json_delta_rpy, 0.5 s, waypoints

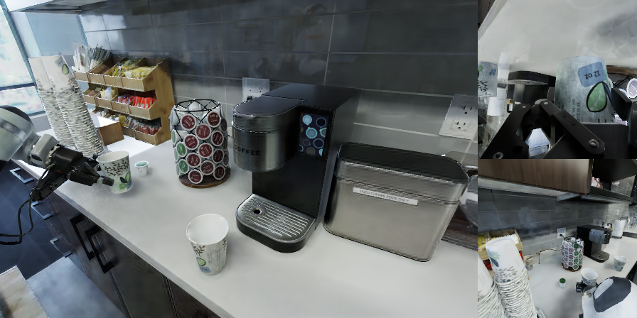R 429 126 91, 57 -69 -46, 74 67 -8, 71. Camera 172 -549 463, 70 54 -47, 60 -80 -3

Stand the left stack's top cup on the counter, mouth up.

{"arm": {"position": {"x": 2.7, "y": -8.4, "z": -34.0}, "rotation": {"roll": 4.3, "pitch": -2.2, "yaw": -1.3}, "grip": 0.82}}
